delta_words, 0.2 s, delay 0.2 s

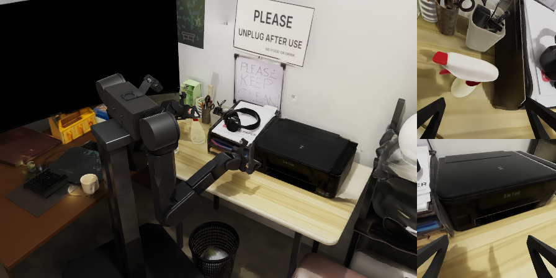R 198 1077 1408, 77 35 53, 58 -2 -82, 99. L -90 1065 1764, 62 64 45, 77 -40 -50, 99. Camera 1255, 0 56 83, 100 0 0

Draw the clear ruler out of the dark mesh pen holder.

R left 1 down 1 away 2 L right 1 up 90 away 44 tipaway 20 tipleft 3
